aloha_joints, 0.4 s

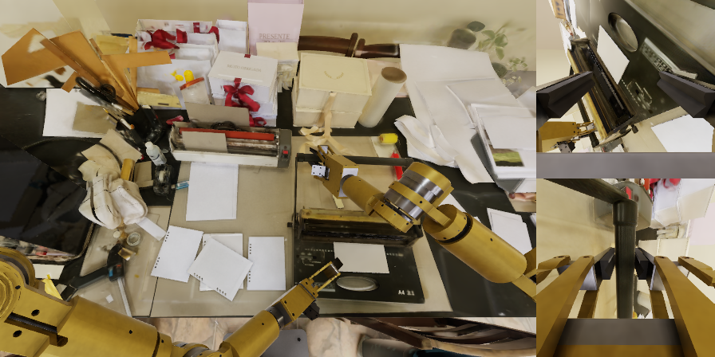R joints -36 73 41 -75 12 69 -34, 708 -149 100, 76 12 -64, 65 -5 76, 28. L joints -1 94 45 -99 -10 46 -26, 371 -141 68, 41 -65 -64, -34 54 -77, 91. Camera 306 34 703, 47 -5 -88, -4 -100 4
[-0.009, 1.635, 0.787, -1.727, -0.182, 0.799, -0.453, 1.00, -0.624, 1.266, 0.714, -1.303, 0.204, 1.206, -0.585, 0.30]

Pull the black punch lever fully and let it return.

[-0.013, 1.644, 0.785, -1.726, -0.208, 0.803, -0.457, 1.00, -0.638, 1.251, 0.677, -1.423, 0.120, 1.258, -0.520, 0.00]
